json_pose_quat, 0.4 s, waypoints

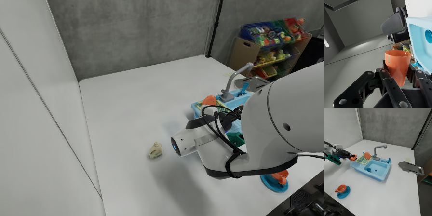R 548 8 209, 5 -100 1, 35 1 -94, 36. Camera 285 537 640, 66 -36 -66, -47 -88 2
{"arm": {"position": [0.548, 0.008, 0.209], "rotation": [0.144, 0.106, 0.694, -0.697], "gripper": 0.036}}

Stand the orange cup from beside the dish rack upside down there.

{"arm": {"position": [0.557, -0.011, 0.189], "rotation": [0.343, 0.401, 0.606, -0.595], "gripper": 0.000}}
